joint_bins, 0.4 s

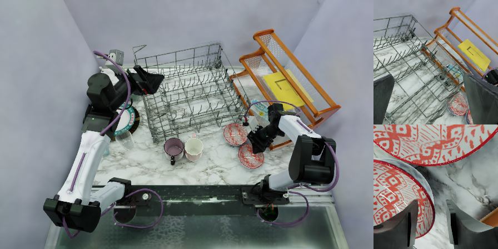R joints -7 85 48 -53 -21 -56, 212 -294 46, 4 36 -93, 76 -62 -21, 37. L joints -11 60 66 -4 23 -30, 331 159 412, 84 -55 2, -49 -72 49, 90. Camera -166 47 948, 49 -1 -87, -1 -100 1

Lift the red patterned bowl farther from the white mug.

128 128 128 128 129 129 0 128 128 128 128 128 128 255
